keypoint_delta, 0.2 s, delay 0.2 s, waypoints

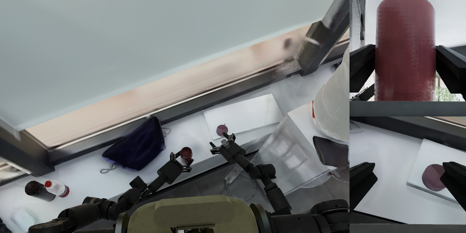R 201 1396 537, -36 61 71, 82 -16 55, 76. L 34 1471 461, 59 43 68, -76 0 65, 66. Camera 1518, -2 90 43, 100 2 0

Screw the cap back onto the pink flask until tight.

R541515583527535483554552458 L500500500509500492491500508
